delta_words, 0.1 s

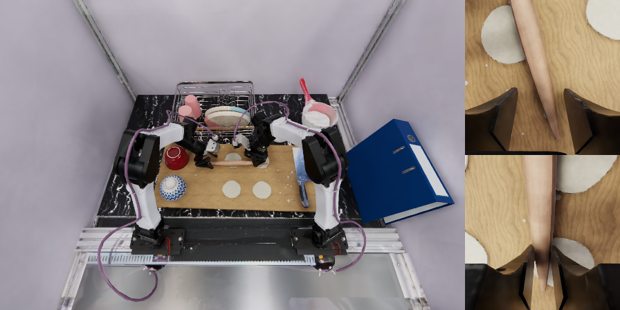R 89 817 442, -44 89 -15, 1 17 99, 20. L -95 810 446, 76 63 -17, -25 4 -97, 56. Camera 854, -1 86 51, 100 1 0

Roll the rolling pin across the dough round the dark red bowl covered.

R left 4 up 3 near 2 tipleft 1 close 12 L close 1
